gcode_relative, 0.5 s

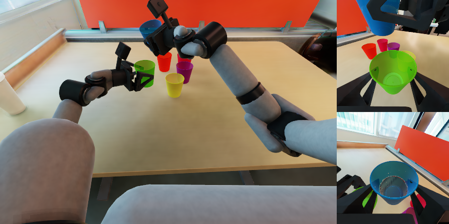R 621 111 226, 72 64 -25, 69 -65 31, 69. L 566 142 114, 59 -78 -21, -79 -61 1, 69. Base. Camera 64 56 424, 69 0 -72, 1 -100 1

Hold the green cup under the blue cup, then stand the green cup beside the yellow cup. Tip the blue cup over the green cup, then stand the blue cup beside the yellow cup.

T1 G91 G1 X-6.4 Y4.8 Z-0.5 A-15.7 B-12.4 C7.3 S63.4
T2 G91 G1 X-0.5 Y-0.2 Z-0.6 A0.0 B0.1 C-0.2 S64.1
